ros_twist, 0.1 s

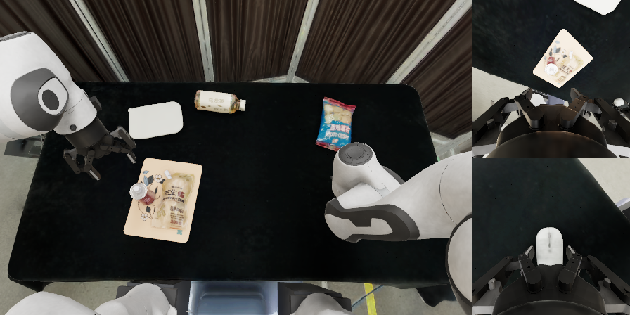R 316 -349 21, -19 -28 -94, -82 57 0, 71. L 350 312 238, -34 -20 -92, 52 -85 -1, 85. Camera 150 -4 853, 37 2 -93, 5 -100 0

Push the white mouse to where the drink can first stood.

right_twist: {linear: {x: -0.064, y: 0.061, z: 0.004}, angular: {x: -0.03, y: 0.00, z: -0.76}}
right_gripper: {position: 0.066}
left_twist: {linear: {x: 0.000, y: 0.000, z: 0.000}, angular: {x: 0.00, y: 0.00, z: 0.00}}
left_gripper: {position: 0.085}
